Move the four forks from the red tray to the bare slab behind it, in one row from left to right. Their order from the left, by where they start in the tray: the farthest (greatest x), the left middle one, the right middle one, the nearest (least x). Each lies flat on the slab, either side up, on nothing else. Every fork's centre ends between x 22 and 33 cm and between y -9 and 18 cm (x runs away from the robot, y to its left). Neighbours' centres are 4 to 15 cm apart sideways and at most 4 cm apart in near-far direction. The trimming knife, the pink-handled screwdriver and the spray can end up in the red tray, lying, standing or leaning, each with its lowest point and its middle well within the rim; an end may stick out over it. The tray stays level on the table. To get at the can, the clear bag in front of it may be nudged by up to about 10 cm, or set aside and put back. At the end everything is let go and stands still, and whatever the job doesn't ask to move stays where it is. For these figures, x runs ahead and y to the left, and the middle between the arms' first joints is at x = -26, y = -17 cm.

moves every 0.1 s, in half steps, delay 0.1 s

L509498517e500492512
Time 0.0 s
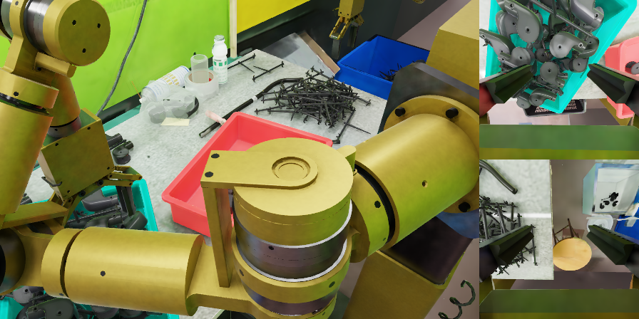C543 R583650538500600498564501577092e633598546 L444635347499600502568499574092e430588306

R503498502 L531494553499500497500e499474541
R505498503 L556486594e503450574
R503498502 L572480613498498499500e509428594
L573478611497496501500e518418595
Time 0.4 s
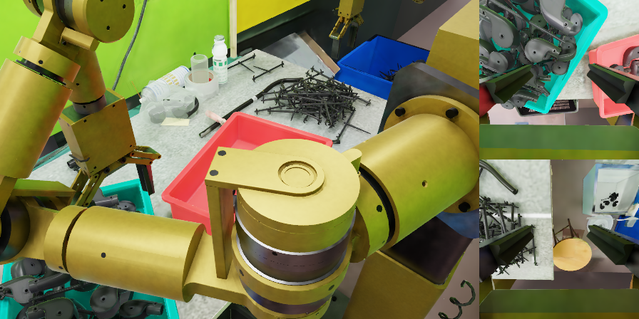C543 R583650538500600498564501577092e633598546 L455633364502600502566497575092e431581316

L559480589497494505500e522422581
L534486553497496505500e517446550
L509494520e508478518
hold
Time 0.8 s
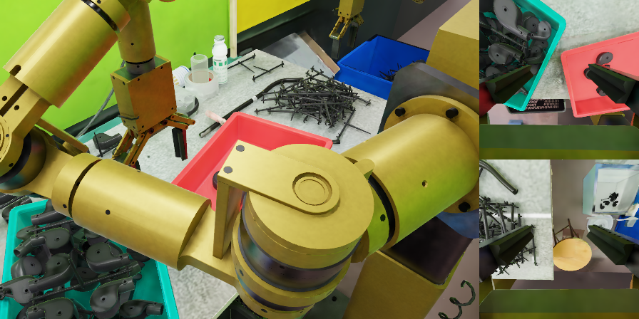C543 R583650538500600498564501577092e633598546 L464630377500600501563499577092e434569328

L498500496
L498500496
L497502498
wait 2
L512510514e504498512
L546534555499498497500e519494546
L583564596498496496500e539492584
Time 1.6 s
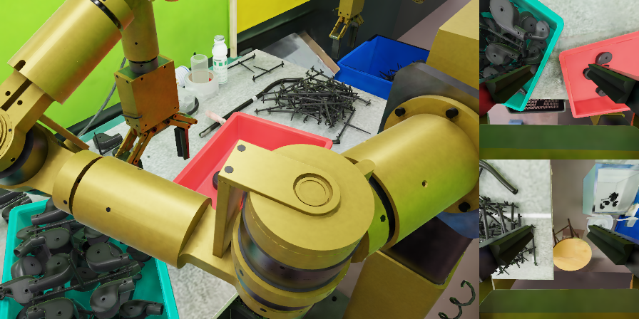C543 R583650538500600498564501577092e633598546 L466632380501600501563499577092e436569331

L602588614e556490605
L603598613496500502500e568492608
L586590591498500503500e566496593
L556562554500500504500e545500557
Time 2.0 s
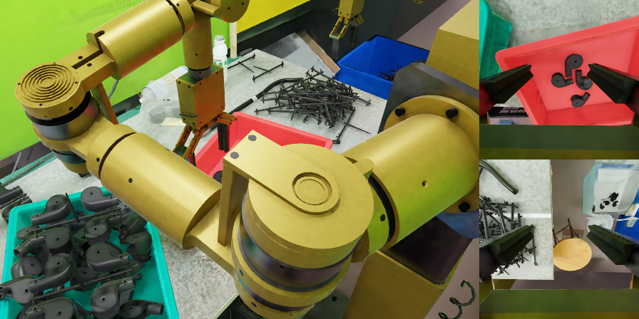C543 R583650538500600498564501577092e633598546 L488651406502600500561499579092e446567350

L522526518e519500523
L505506503
hold
hold
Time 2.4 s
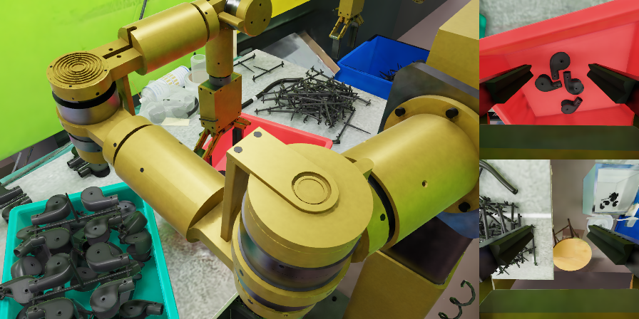C543 R583650538500600498564501577092e633598546 L491655408500600500561500579092e450567355

hold
L497510501500500500472
L497520501500502500472
L498522499500502500481
L498520499
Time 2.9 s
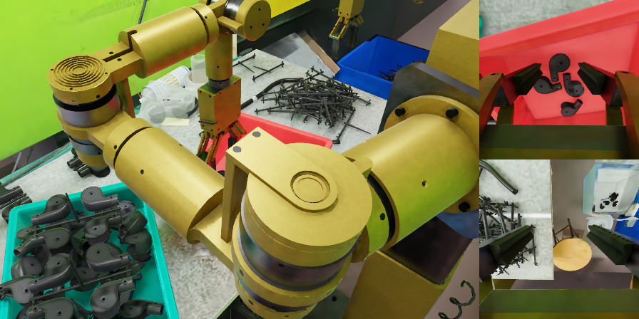C543 R583650538500600498564501577092e633598546 L491657408500600500561500579063e450568355

L498520499
L498518499
L498516499
L500514500
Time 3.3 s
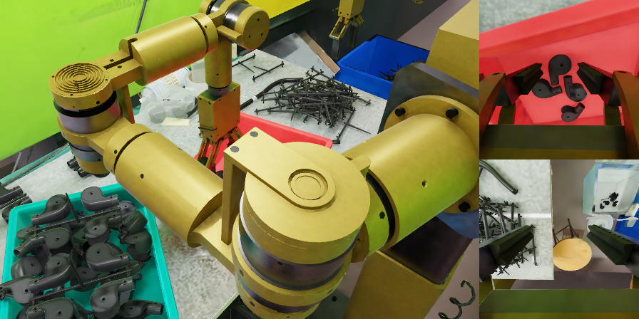C543 R583650538500600498564501577092e633598546 L490661408500600500561500579063e450570355

L501512498
L501512498
L500510500
L500508500
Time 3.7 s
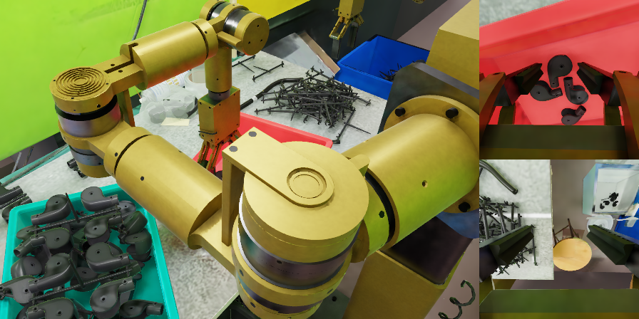C543 R583650538500600498564501577092e633598546 L490663408500600500561500579063e450572355

L501508498
L501508498
L500508500
L500506500
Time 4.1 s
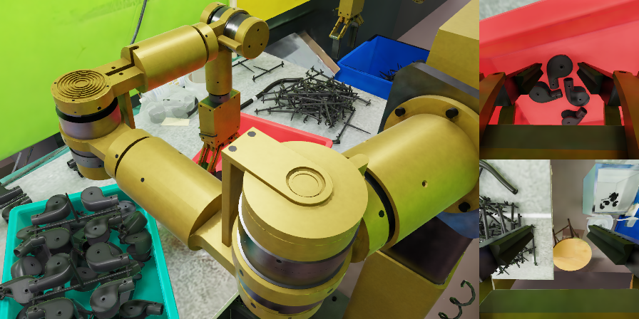C543 R583650538500600498564501577092e633598546 L490665408500600500562500579063e450573355

L498506499
L500506500
L501506498
L501506498
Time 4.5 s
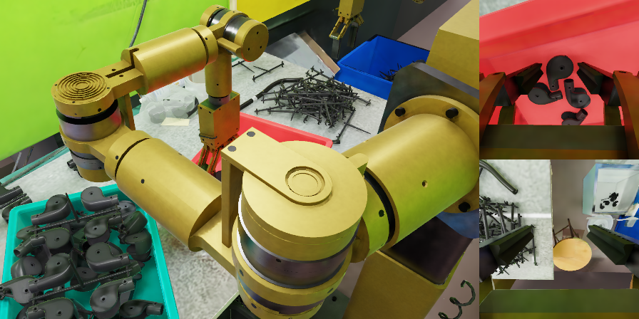C543 R583650538500600498564501577092e633598546 L490666408500600500562500579063e450573355

L500504500
L500504500
L500506500
L500506500
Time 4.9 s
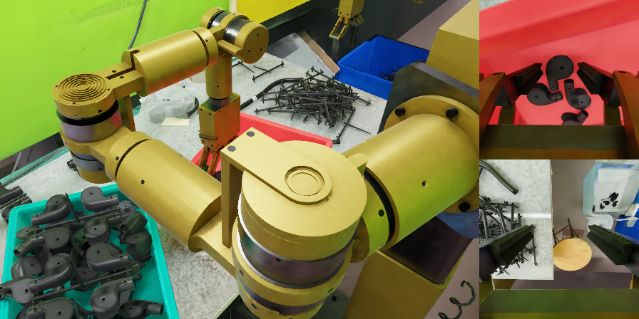C543 R583650538500600498564501577092e633598546 L490667408500600500562500579063e450574355

L501506498
L501504498
L500504500
hold
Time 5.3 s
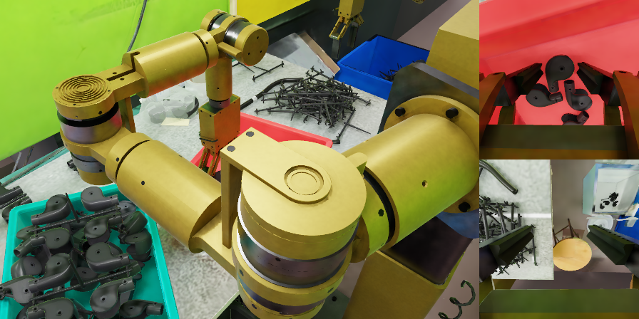C543 R583650538500600498564501577092e633598546 L490668408500600500562500579063e450574355

hold
hold
hold
L500500500500500500460
L500500500500500500460
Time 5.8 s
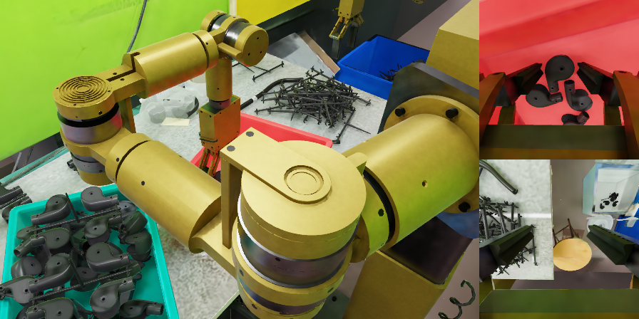C543 R583650538500600498564501577092e633598546 L490668408500600500562500579058e450575355

L500500500500500500460
L500500500500500500460
L500500500500500500460
L498500499500500500460
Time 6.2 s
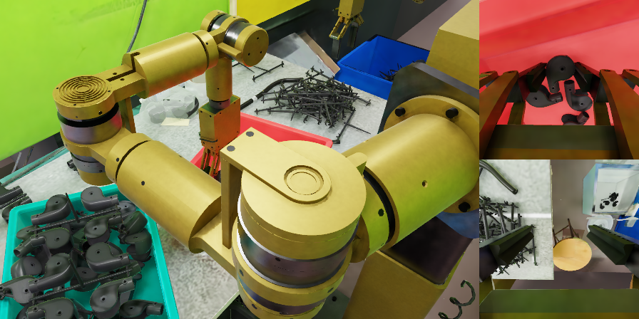C543 R583650538500600498564501577092e633598546 L490668408500600500562500579047e450574355

L500488500
L500476500
L500470500
L499468502
L499482502
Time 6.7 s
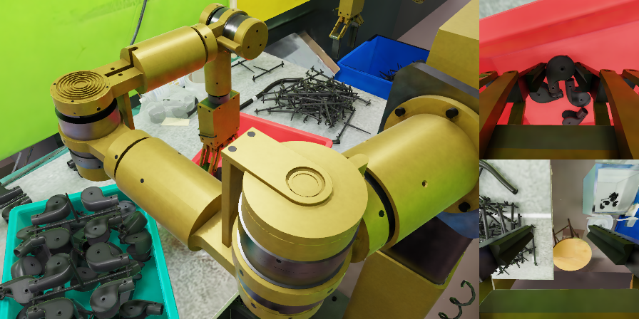C543 R583650538500600498564501577092e633598546 L490664408500600500561500579047e450573355

L501494503
hold
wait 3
L498480503e502482501
L495434509499502502490e511436504
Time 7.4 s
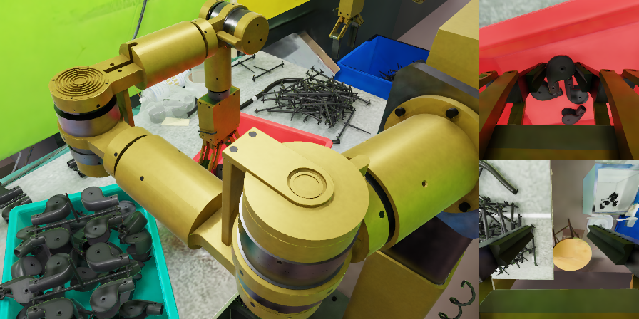C543 R583650538500600498564501577092e633598546 L490661408501600500561500579047e451567355

L498382515e525386505
L506350517501502503490e538362499
L512354514503502502490e543370491
L512398512506502501490e533410487
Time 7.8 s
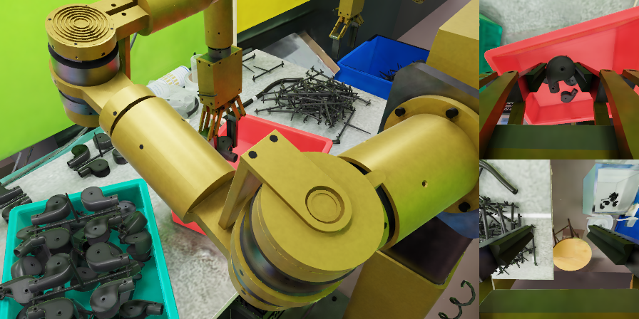C543 R583650538500600498564501577092e633598546 L492639409501600498563501578047e455551355

L502456508e514462492
L499490502
L500500500
hold
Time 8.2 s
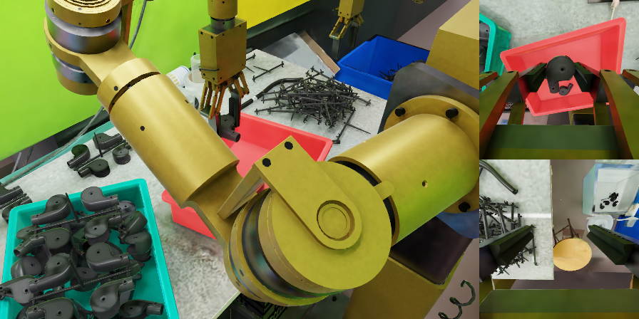C543 R583650538500600498564501577092e633598546 L493629411500600501563499577047e457542353

hold
L487506506e496506500
L452526522500496496490e481524493
L403554538503492490490e459548483
L354584534505488491490e443566471
L314608510502486497490e441578462
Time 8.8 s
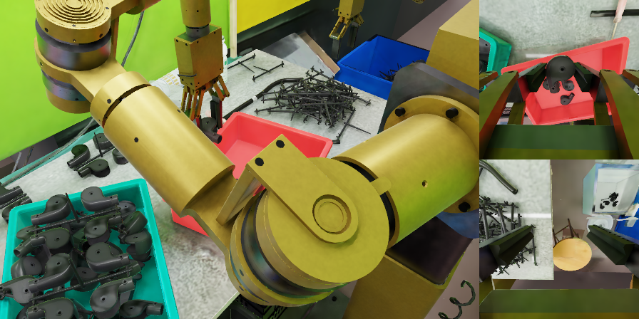C543 R583650538500600498564501577092e633598546 L474639418504600504562495579047e452549350

L296624476497486501490e443580459
L302624445493486503490e451574457
L337604433492488505490e463560461
L397568446495492504490e479538473
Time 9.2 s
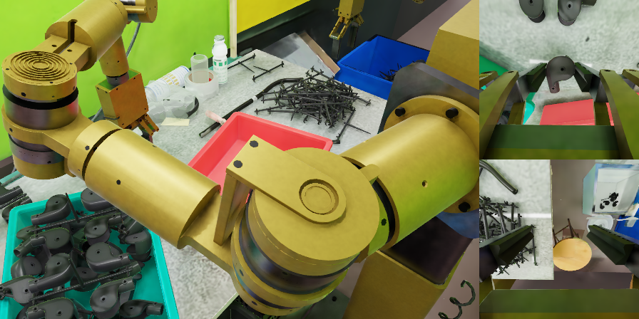C543 R583650538500600498564501577092e633598546 L435662411501600502556498583047e442562344

L462528475e491516488
L492506493
hold
hold
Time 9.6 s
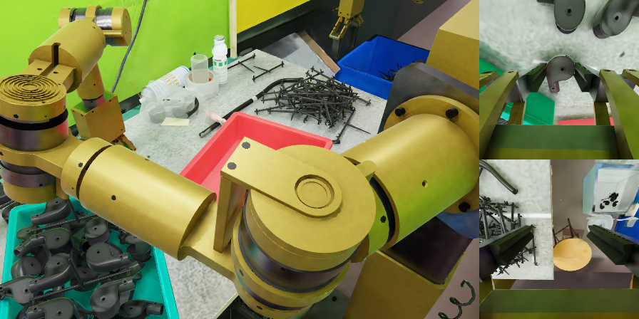C543 R583650538500600498564501577092e633598546 L429666407500600501554499584047e440566341

hold
L500502500
L500504500
L500506500
L500506500
L500506500
L500504500
L500504500
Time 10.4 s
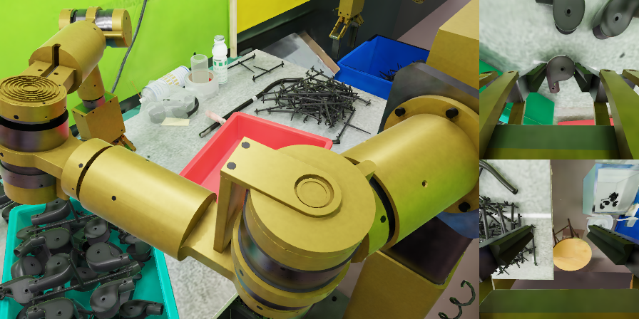C543 R583650538500600498564501577092e633598546 L429667407500600501554499584047e440566341

L500506500
L500506500
L500506500
L501504498
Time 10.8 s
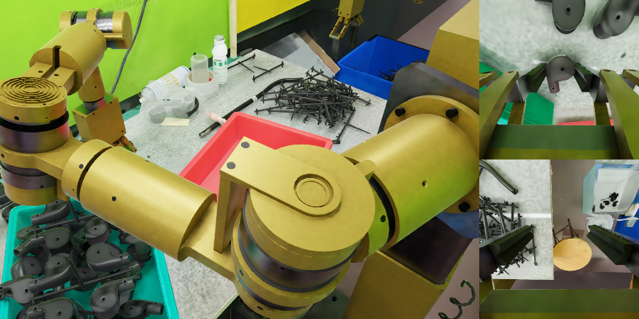C543 R583650538500600498564501577092e633598546 L430668407500600501554499584047e440566341

hold
hold
hold
hold
L500500500498500499514
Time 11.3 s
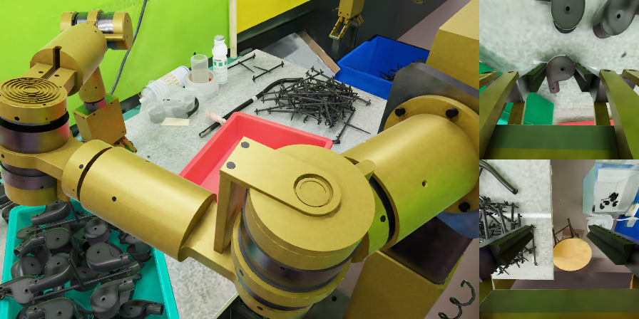C543 R583650538500600498564501577092e633598546 L430668407500600501554499584047e440567341

L500500500500500500514
L499500502500500500513
L502500501500500500505
hold
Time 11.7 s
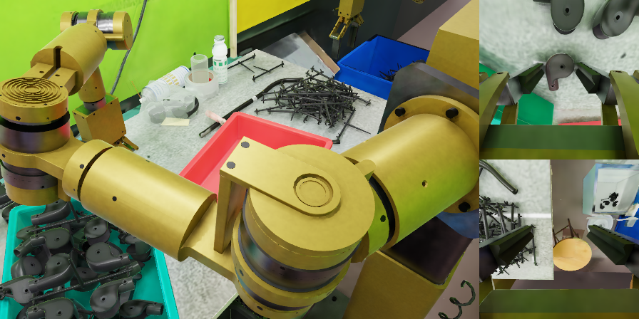C543 R583650538500600498564501577092e633598546 L429668408500600501554499584059e440567341

hold
hold
L500488500
L500476500
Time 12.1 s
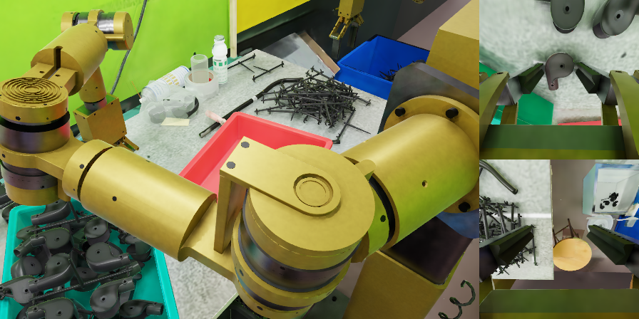C543 R583650538500600498564501577092e633598546 L430668407500600501554499584060e440566341

L499470502
L499470502
L499470502
L499482502
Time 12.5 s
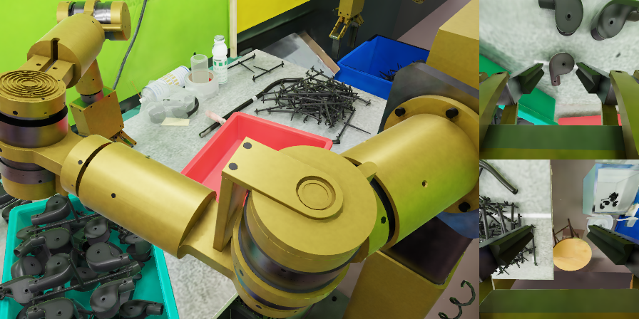C543 R583650538500600498564501577092e633598546 L429662407500600500554500584060e440564341

L499494502
hold
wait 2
L506498501e502498504
L522492506499498497500e503496507
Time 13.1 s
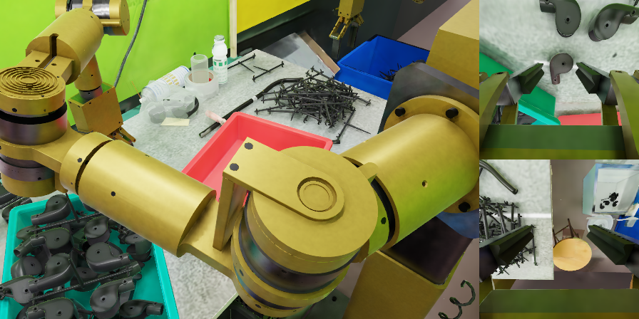C543 R583650538500600498564501577092e633598546 L429661407500600501554500584060e441563341

L542484511499494497500e507492509
L561476518501492498500e508486510
L576470517501490498500e510482511
L588466513499488497500e512478512
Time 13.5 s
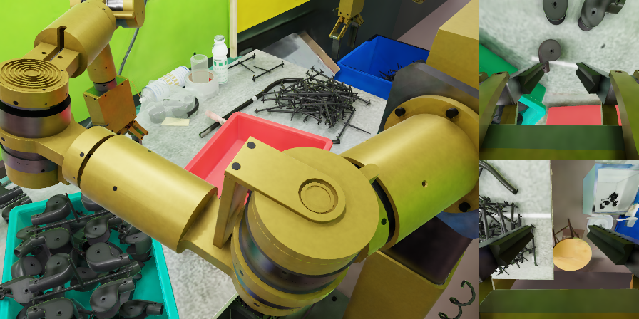C543 R583650538500600498564501577092e633598546 L441657410502600501547499588060e442560343

L593464509498490499500e515476514
L595462501499490502500e515474514
L592462494499488502500e514474511
L589464488499488502500e516476512
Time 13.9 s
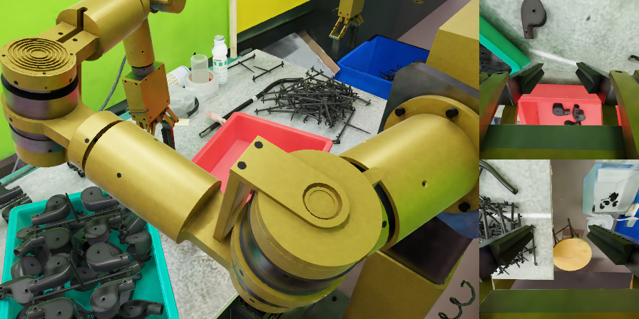C543 R583650538500600498564501577092e633598546 L461649410502600499537500593060e445556345

L576468485498490503500e516476512
L565472481497490505500e516478512
L557476478499492506500e513480510
L545480480500494504500e510484506
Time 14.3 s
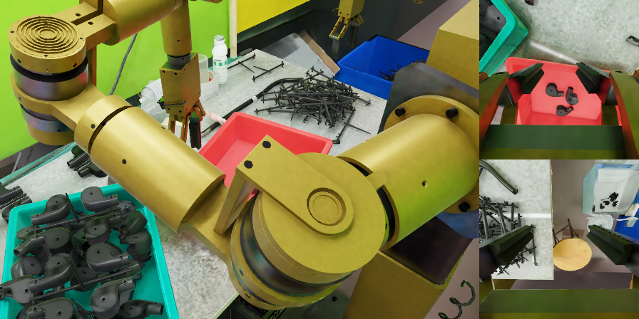C543 R583650538500600498564501577092e633598546 L476644405500600498529503596060e448551347

L530486485500496504500e507488504
L517492491e505492503
L507496497e502496501
hold
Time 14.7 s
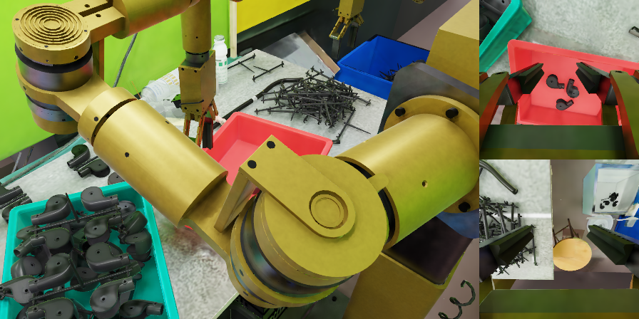C543 R583650538500600498564501577092e633598546 L480642403498600497527503596060e449550348

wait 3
L505506496500496500500e498504499
L512520488500490500500e494514499
L522538478502486501500e489528498
L533550468502482501500e485540498
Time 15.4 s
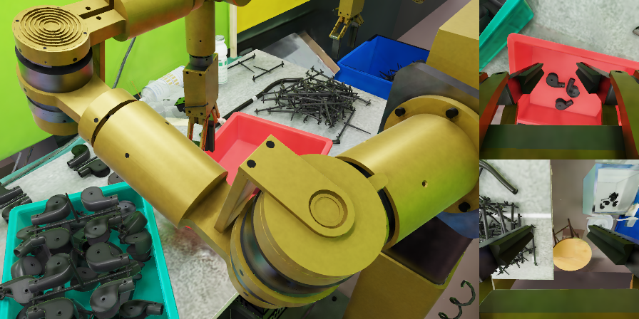C543 R583650538500600498564501577092e633598546 L482644401497600497522503598060e448551348

L540556461501482498500e484546495
L544554461502482497500e484546495
L543548463503482495500e485544494
L536536468503484495500e490534494
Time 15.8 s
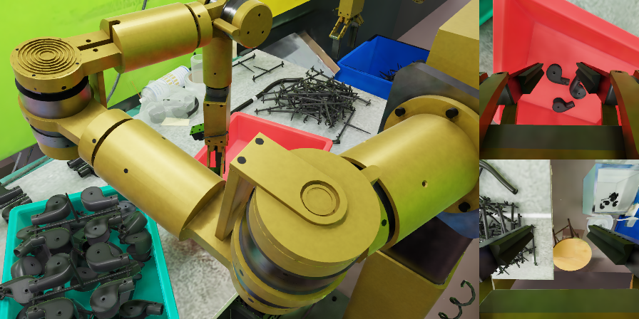C543 R583650538500600498564501577092e633598546 L490654394498600499506501600060e446559347

L523522477500492496500e493522496
L511508490e499510502
hold
hold
